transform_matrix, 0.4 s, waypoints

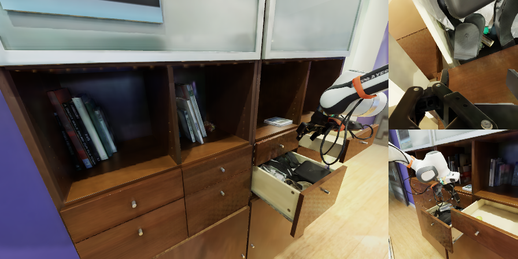R 557 -116 -37, 40 2 -92, 20 97 11, 75. Camera 55 626 309, 89 -29 -34, -33 -94 -6
matrix: -0.895 0.200 0.400 0.557 0.227 0.974 0.021 -0.116 -0.385 0.110 -0.916 -0.037; gripper: 0.075

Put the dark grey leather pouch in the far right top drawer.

matrix: -0.862 0.239 0.448 0.560 0.269 0.963 0.003 -0.102 -0.431 0.123 -0.894 -0.113
